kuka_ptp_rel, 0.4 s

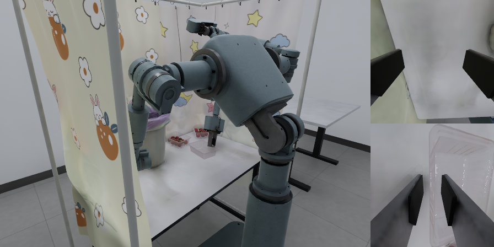R joints 55 96 -77 -91 35 -22 -22, 334 -230 51, -22 38 -90, 8 92 37, 25. L joints -155 -89 102 -112 -7 131 -16, 449 410 139, -1 -1 -100, 0 -100 1, 88. Camera -549 720 665, 72 -60 -34, -64 -77 0

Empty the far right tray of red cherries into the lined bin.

R: PTP_REL {A1 1.36, A2 -0.14, A3 -0.08, A4 -0.99, A5 0.05, A6 -0.39, A7 0.09}
R: GRIP(34.5)
